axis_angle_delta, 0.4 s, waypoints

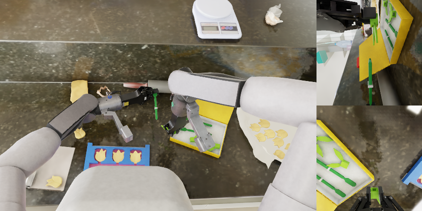R 409 -139 76, 2 1 -100, -43 90 0, 14. L 572 -86 86, 31 -95 0, 5 2 -100, 2. Camera -7 11 846, 56 -11 -82, -6 -99 9

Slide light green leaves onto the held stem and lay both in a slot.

right position: -0.7 3.9 1.0; rotation: 0.03 -0.05 -1.00 23.0; gripper: 0.0
left position: 0.0 0.0 0.0; gripper: 0.0
